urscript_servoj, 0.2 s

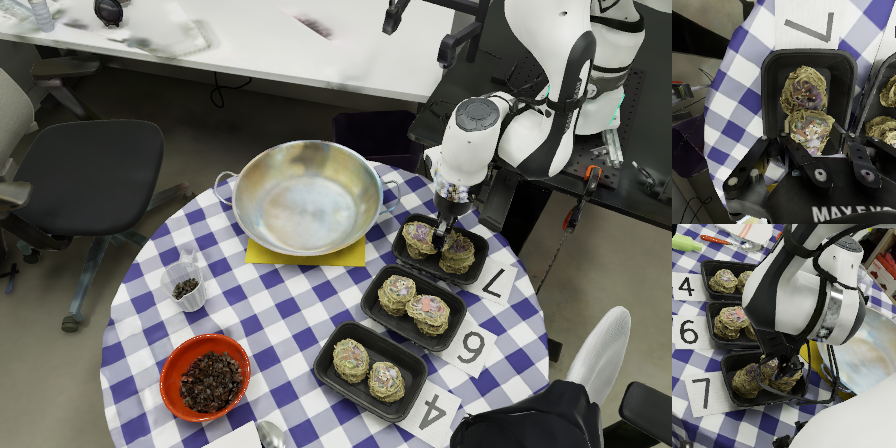R joints -20 34 -1 -145 1 179 67, 388 -152 86, -2 0 -100, 100 4 -2, 55. Camera 1042 -60 958, -53 -28 -80, -47 88 0
servoj([-0.3455, 0.5947, -0.0249, -2.5312, 0.0142, 3.1155, 1.1611])
rq_move(96)

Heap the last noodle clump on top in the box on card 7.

servoj([-0.3540, 0.5938, -0.0249, -2.5483, 0.0088, 3.1460, 1.1495])
rq_move(23)
